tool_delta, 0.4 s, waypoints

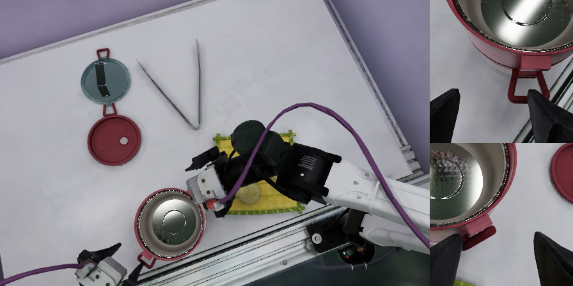R -43 585 48, -87 42 -27, -39 -24 89, 61. L -180 604 -99, 47 53 71, 83 0 -56, 60. Camera 755, 0 97 23, 100 0 0

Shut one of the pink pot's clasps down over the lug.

R492502503502500499499 L500500500500500500501
